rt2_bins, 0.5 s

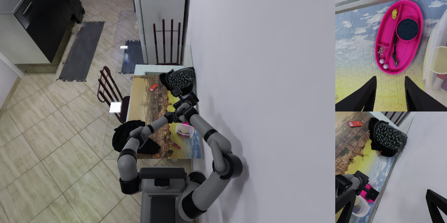R 454 -112 484, 80 0 -60, 37 -79 49, 89. L 534 -124 83, 19 -40 -90, -97 7 -23, 35. Camera -142 -22 1352, 51 1 -86, 2 -100 0

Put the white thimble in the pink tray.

0 128 128 128 128 128 128 3 122 225 127 143 164 146 153
